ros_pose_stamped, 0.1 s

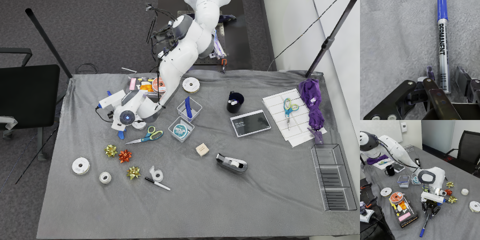R 450 -488 14, -56 -32 -76, -50 87 0, 36. Camera 1221 -157 1392, -45 1 -89, 1 100 0
pose: {position: {x: 0.4499, y: -0.4885, z: 0.0142}, orientation: {x: 0.243, y: -0.907, z: 0.089, w: 0.331}}
gripper: {position: 0.0364}

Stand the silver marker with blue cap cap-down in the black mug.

pose: {position: {x: 0.4497, y: -0.4871, z: 0.0142}, orientation: {x: 0.244, y: -0.908, z: 0.087, w: 0.329}}
gripper: {position: 0.0001}
